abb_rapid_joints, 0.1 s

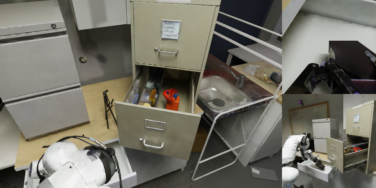R joints 21 37 7 -109 -60 109 -40, 564 96 -58, 17 -77 -61, -96 -27 7, 55. Camera -53 4 929, 75 -23 -63, -30 -95 -1
MoveAbsJ [21.4,36.7,7.1,-109.1,-60.3,109.4,-40.0], vmax, fine, tool0;
g_MoveTo 54.5;

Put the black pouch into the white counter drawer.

MoveAbsJ [21.7,40.4,6.6,-107.2,-61.2,110.3,-38.2], vmax, fine, tool0;
g_MoveTo 16.3;
